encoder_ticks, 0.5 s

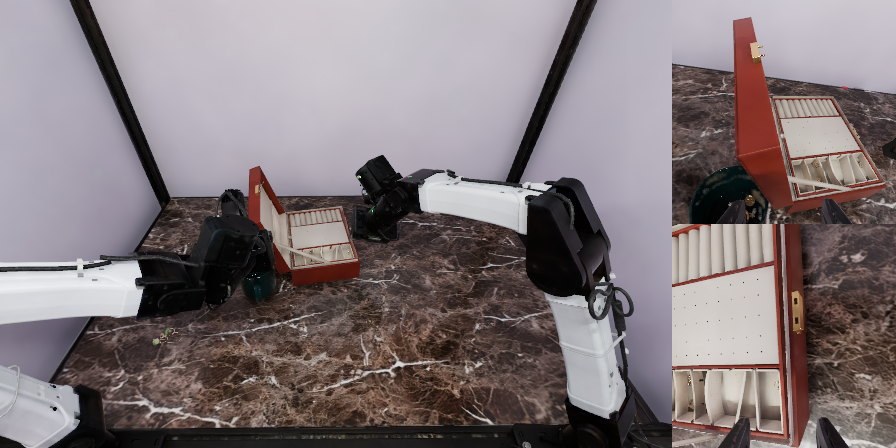R joints 42 122 103 -38 1 36, 425 -57 114, 42 33 -84, 11 -94 -31, 42. L joints -56 77 48 0 -45 -35, 310 159 213, 92 -12 -36, -4 -98 21, 45. Camera -166 5 652, 76 0 -65, -1 -100 0
2531,3442,3224,1615,2060,2461,42,1415,2929,2595,2043,1536,1654,45

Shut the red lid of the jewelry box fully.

2435,3348,3119,1667,1992,2364,53,1471,2993,2588,2133,1556,1683,46
